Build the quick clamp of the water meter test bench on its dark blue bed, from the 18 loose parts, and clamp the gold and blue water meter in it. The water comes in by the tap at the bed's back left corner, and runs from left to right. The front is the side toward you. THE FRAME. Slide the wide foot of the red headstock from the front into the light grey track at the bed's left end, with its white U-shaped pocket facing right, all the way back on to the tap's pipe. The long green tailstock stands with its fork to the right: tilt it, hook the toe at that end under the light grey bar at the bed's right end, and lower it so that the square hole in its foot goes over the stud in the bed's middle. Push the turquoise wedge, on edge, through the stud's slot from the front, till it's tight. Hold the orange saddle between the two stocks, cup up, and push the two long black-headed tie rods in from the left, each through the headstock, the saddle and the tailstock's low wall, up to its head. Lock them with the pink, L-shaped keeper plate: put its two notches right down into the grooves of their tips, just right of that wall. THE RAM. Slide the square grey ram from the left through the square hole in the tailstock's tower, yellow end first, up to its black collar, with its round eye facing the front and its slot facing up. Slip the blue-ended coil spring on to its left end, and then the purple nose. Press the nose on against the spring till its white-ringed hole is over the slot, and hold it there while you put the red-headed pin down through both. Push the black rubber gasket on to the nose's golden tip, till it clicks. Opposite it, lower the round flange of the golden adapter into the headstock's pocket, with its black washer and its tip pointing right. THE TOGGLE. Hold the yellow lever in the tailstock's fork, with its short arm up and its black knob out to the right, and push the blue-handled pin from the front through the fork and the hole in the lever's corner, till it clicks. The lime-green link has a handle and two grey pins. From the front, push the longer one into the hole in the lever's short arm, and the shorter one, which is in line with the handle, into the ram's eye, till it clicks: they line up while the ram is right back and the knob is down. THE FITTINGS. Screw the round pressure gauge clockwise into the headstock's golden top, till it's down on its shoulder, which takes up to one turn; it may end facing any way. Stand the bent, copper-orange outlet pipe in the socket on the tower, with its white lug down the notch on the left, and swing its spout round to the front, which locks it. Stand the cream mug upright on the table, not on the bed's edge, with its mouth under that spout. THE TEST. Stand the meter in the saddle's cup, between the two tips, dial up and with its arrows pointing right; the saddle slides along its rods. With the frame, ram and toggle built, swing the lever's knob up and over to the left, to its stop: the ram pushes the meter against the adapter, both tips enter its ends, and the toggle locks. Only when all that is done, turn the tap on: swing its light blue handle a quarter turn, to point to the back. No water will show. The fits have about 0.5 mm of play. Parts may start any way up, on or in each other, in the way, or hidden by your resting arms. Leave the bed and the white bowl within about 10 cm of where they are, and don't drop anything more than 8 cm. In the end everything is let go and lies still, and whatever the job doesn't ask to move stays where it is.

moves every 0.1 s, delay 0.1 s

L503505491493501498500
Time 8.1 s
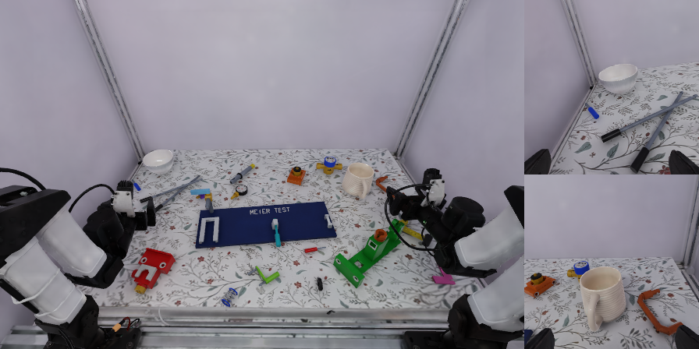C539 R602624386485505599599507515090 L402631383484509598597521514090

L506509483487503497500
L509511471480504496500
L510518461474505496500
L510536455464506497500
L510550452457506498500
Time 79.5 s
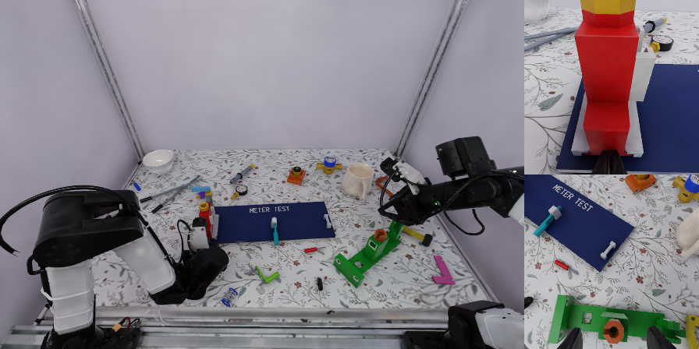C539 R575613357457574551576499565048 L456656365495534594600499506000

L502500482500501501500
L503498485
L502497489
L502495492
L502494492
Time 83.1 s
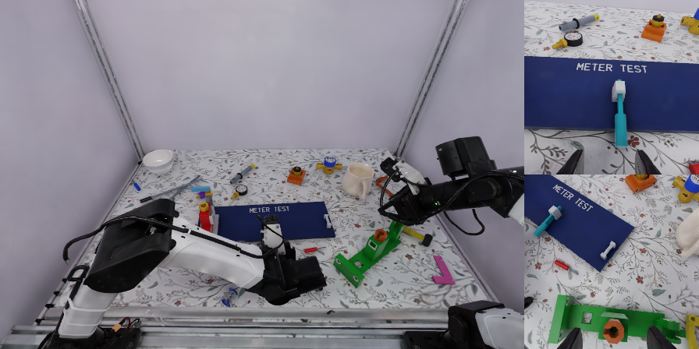C539 R575613357457574551576499565048 L506645355498541591600495505038

L510514503496501503500
L507517505496501504500
L506519507497501504500
L504520508497501504500
L503517507497501504500
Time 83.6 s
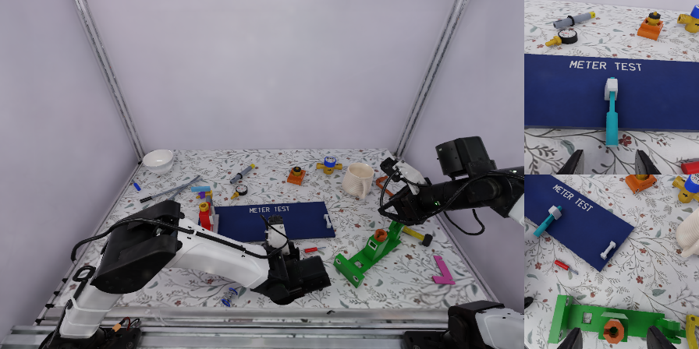C539 R575613357457574551576499565048 L508647355498541591600495504038

L503514507497500503500
L502512507497500502500
L502512507497500502500
L501512507497500502500
L501512507497500502500
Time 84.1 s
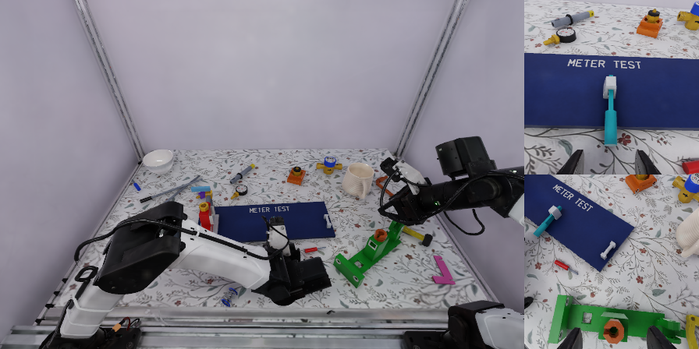C539 R575613357457574551576499565048 L509648355498541591600496504038

L501511506497500502500
L502507503
L503502501
L503499499
L501498499
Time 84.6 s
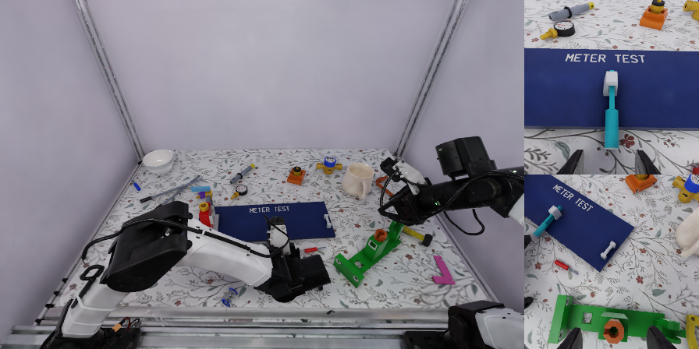C539 R575613357457574551576499565048 L509651357497544590600498504038

hold
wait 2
L501504505502500500500
L502508511504500500500
L502513515504499500500
L498517517504498501500
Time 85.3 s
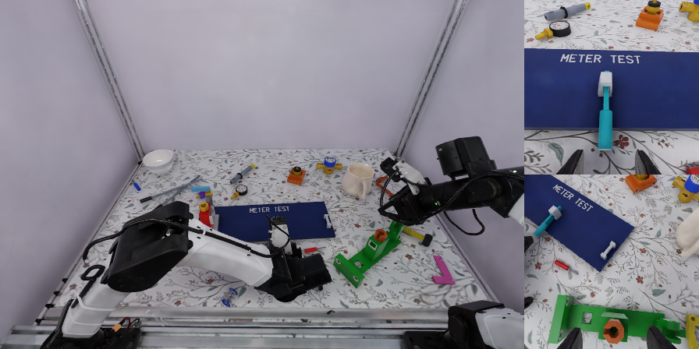C539 R575613357457574551576499565048 L510651358499544590600496503038

L495515516504498502500
L495509511504498501500
L496505509504499501500
L495505508503499502500
L493507508503498502500
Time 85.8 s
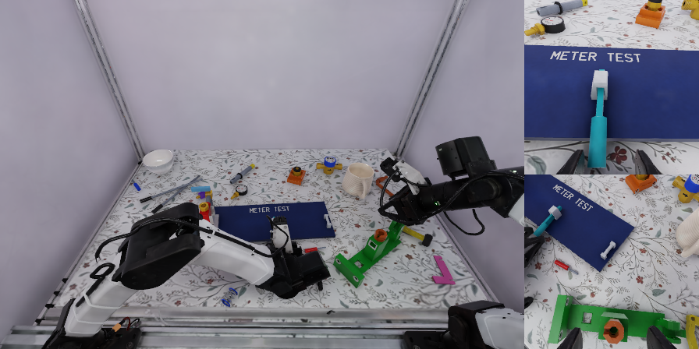C539 R575613357457574551576499565048 L511656362499542591600496503038

L490509509503498503500
L489509509502498503500
L489509509502498503500
L490507507502498503500
L491506505502498503500
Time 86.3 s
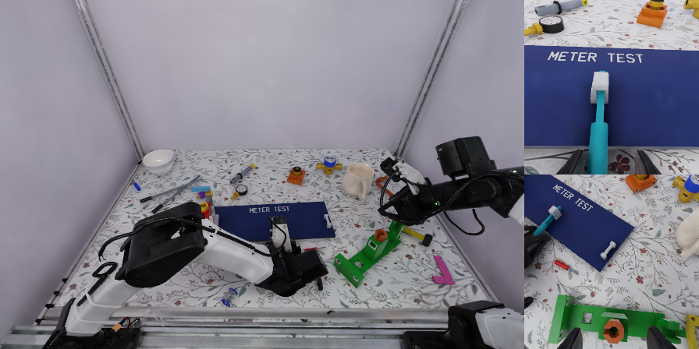C539 R575613357457574551576499565048 L511657364498542591600496504038

L492505502502498503500
L492504502502498503500
L492504502502498503500
L492503502502498502500
L493502502502498502500
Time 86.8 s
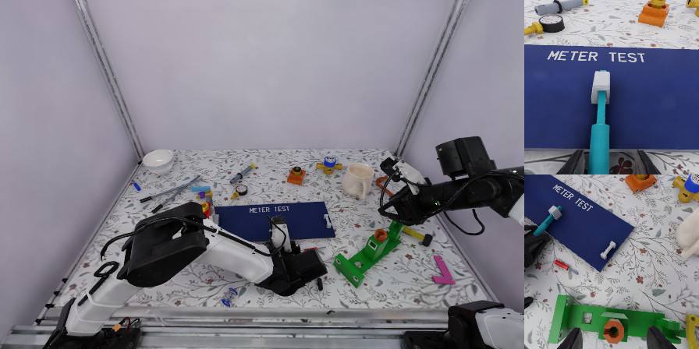C539 R575613357457574551576499565048 L510658364498542591600497504038

L494501502
L496500501
L497500501
hold
hold
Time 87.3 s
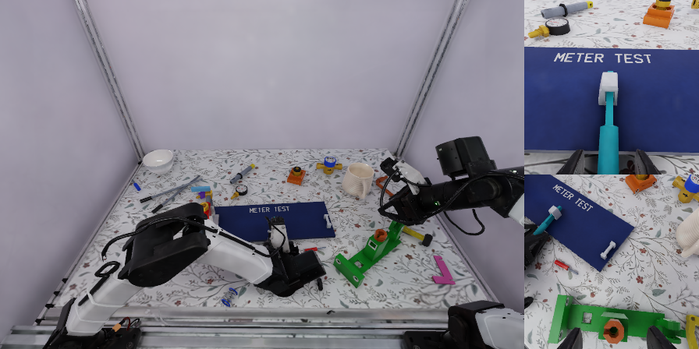C539 R575613357457574551576499565048 L509659365496540592600499505038

hold
hold
L500500500500500500462
L500500500500500500462
L500500500500500500479
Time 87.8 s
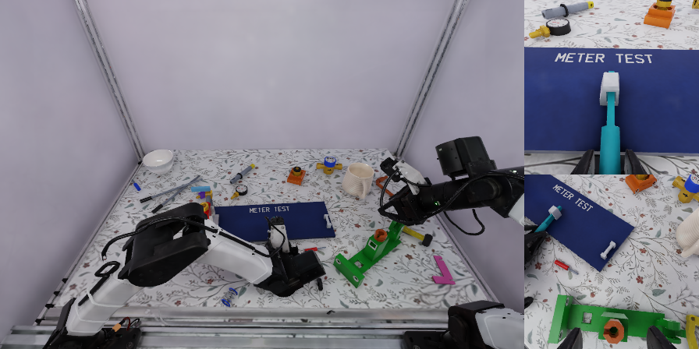C539 R575613357457574551576499565048 L508659365496540592600499505018

L500500500500500500488
L500500500500500500488
L500500500500500500488
L502501497499501500490
L503502494498502501490
L505503491498503501490
L506504489497504501490
L506505487497504501490
L507506485497504501490
L506506484497504501490
L505506484497504501490
L504505483497503501490
L502505484497502501490
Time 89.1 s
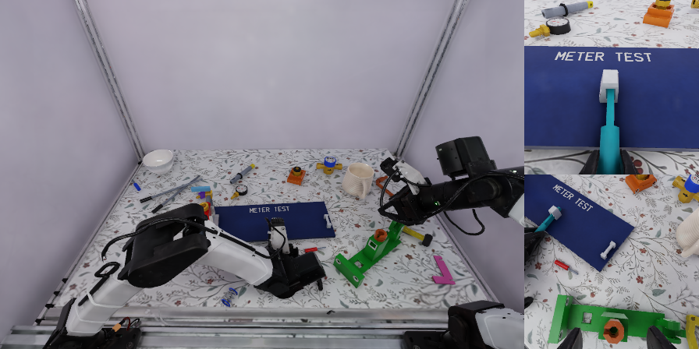C539 R575613357457574551576499565048 L509659364496540592600499505013

L501503482497501501490
L501502480498501501490
L501501482
L500500483
L500499484499500501490
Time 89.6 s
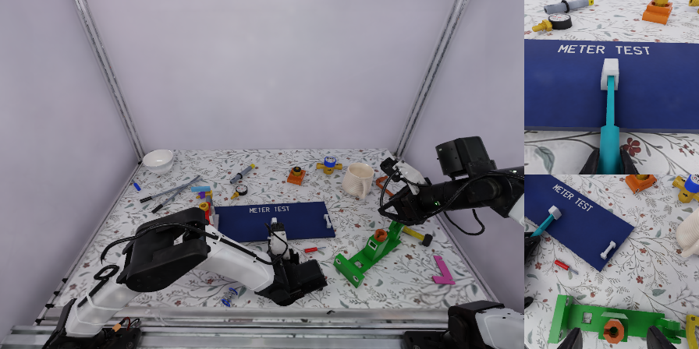C539 R575613357457574551576499565048 L509659360496540592600498505013

L500498483
L500497483
L500497484
L501496484
L502496487
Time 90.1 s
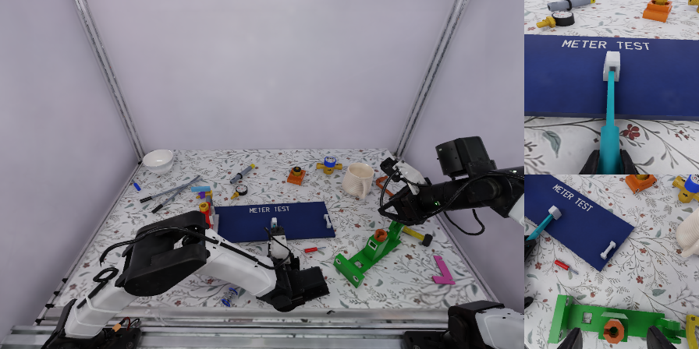C539 R575613357457574551576499565048 L508659357496540592600498506013

L504497490
L505496491
L506496492
L507496492
L507496492
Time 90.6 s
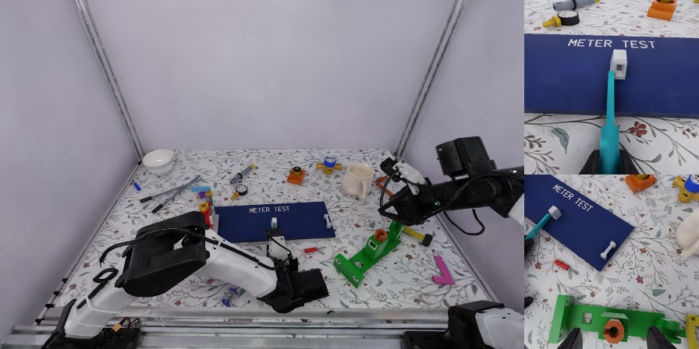C539 R575613357457574551576499565048 L507659356494540591600499507013

L507496493
L505497495
L502499499
hold
hold
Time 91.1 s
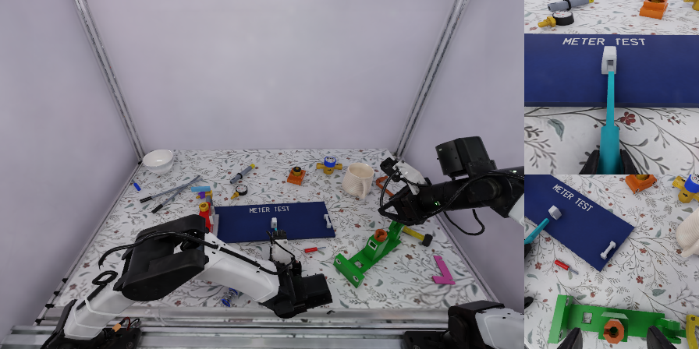C539 R575613357457574551576499565048 L509658353496540591600499504013

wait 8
R500495497499494497500 L499494497499502500490
R500491495498489493500 L499487493497505500490
R501484495498482490500 L491479491496509501490
R501477498499478487500 L484469489495514500490
R502477497499475486500 L480461489494519499490
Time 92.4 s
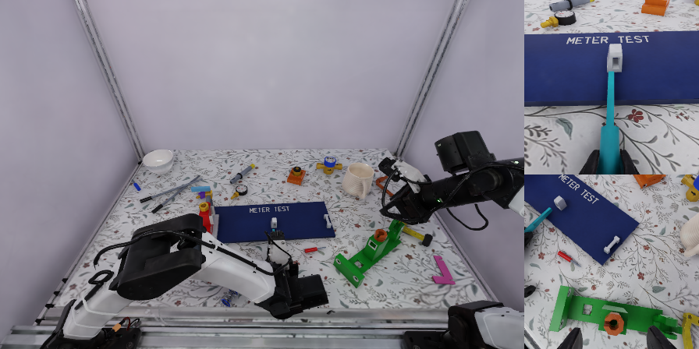C539 R575610356457578546570496572048 L506658352497542591600503502013

R502481494498473485500 L482458490493522497490
R503486492498472485500 L482461493493525496490
R503489491497472485500 L480467495493527497490
R503492490497472484500 L476474496492528500490
R504493491497472484500 L476477495492530501490
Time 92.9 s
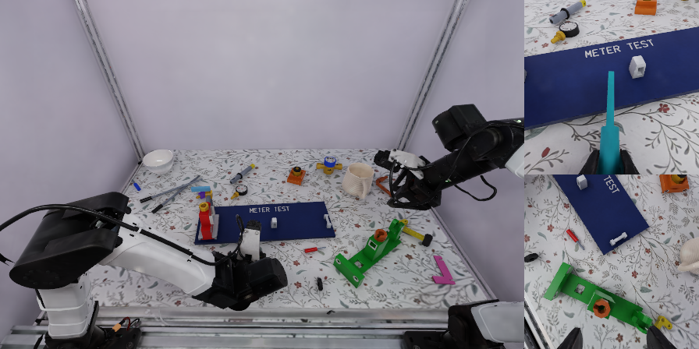C539 R576603356459585533545488588048 L491646350515549586598505480014

R504496492498479487500 L490482494494524500490
R504498492497479487500 L488485492494525500490
R504499492497478486500 L485488490493527501490
R504500495498475485500 L475490490493528502490
R505503497498473484500 L476484492493528500490
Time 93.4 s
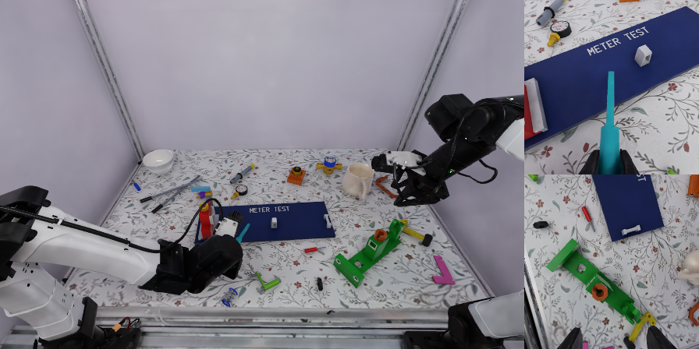C539 R577602355465591521519485597048 L479641349532558575590506458014

R505507497499473484500 L486486490495526499490
R505508499499472483500 L491493488495525500490
R504512500500472483500 L494498488496520500490
R505515502500472483500 L495497491497516499490
R505522502500473483508 L499497492498512498490
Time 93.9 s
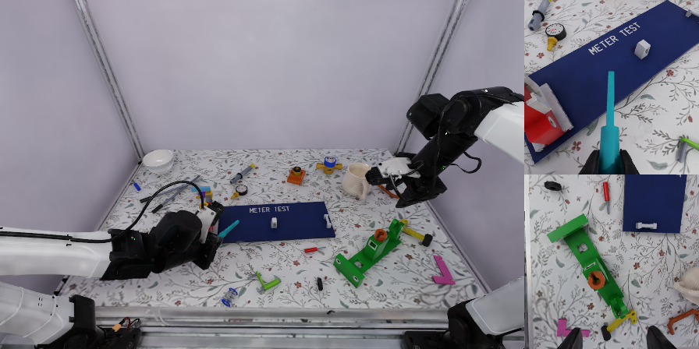C539 R577605355476596512487484598048 L469636350545562565581502442014

R506527501500473483508 L503497492499510498490
R505538500498475484506 L506499492499509498490
R504547500497476485500 L506500492500507498490
R503543503498480488500 L506498494500506497490
R502542504499484491500 L506498495501506497490
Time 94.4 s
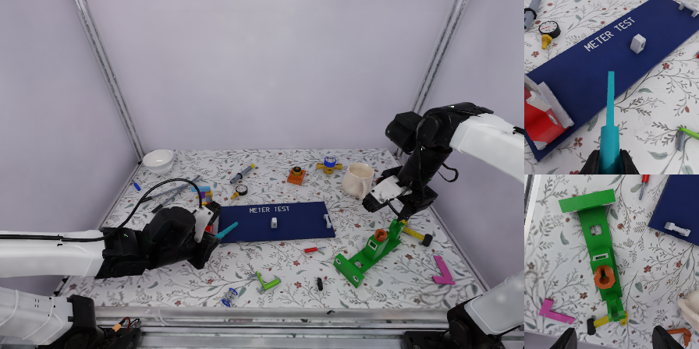C539 R577616354490599505457491590056 L468636349547563561578502438014

R502538506501488493500 L506497496501505497490
R501537505501491494500 L505494498501503497490
R501528505501493495500 L505493500502502497490
R500523505501495496500 L503494501501500497490
R500520505500496497500 L502497502
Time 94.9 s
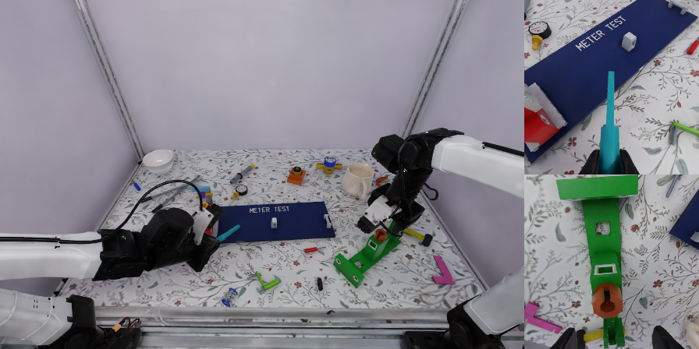C539 R577629354495600504447494585056 L469636348551563559575501434014

R501521502499496497500
R501518501499496497500
R502516499498497497500
R502513498498497497500 L499502500
R503514497497497497500 L499502500
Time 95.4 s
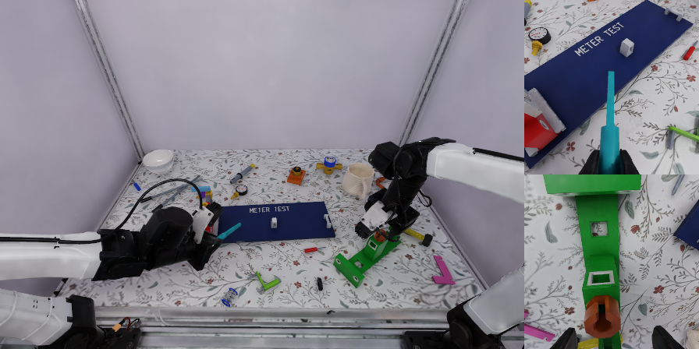C539 R577634355496600505446493584056 L470635348553561559575500434014

R503515495496497496500 L499502500
R503515494496497496500 L499502500
R503513495496498497500 L499502500
R503509496497498497500 L499502500
R503507497497498497500 L499502500
